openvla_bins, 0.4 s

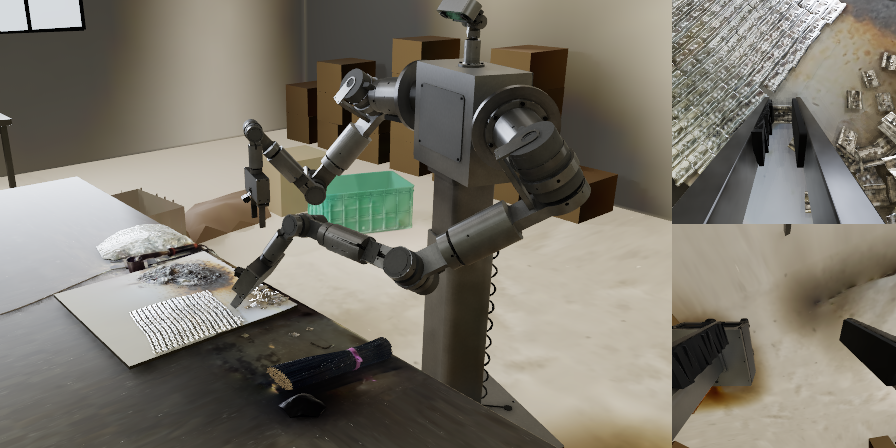R -267 -17 2401, 0 94 35, -36 -33 87, 96. L -271 212 1913, -54 70 47, 34 -33 88, 15. Camera 877, 0 -94 -34

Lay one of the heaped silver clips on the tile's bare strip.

128 128 128 128 128 128 255 126 131 130 128 128 128 79
